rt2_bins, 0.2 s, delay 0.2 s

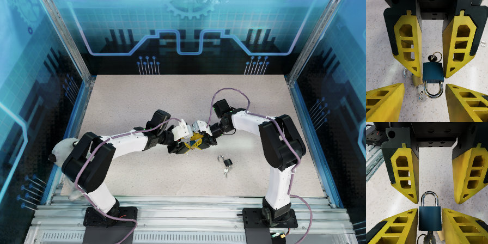R 288 -19 93, -23 83 -51, 97 26 -2, 24. L 289 14 92, 19 -74 -65, -97 -26 1, 46. Camera -166 19 938, 55 1 -83, 1 -100 -1

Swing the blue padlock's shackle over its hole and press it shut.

0 128 128 128 128 128 128 255 128 128 129 128 128 128 129
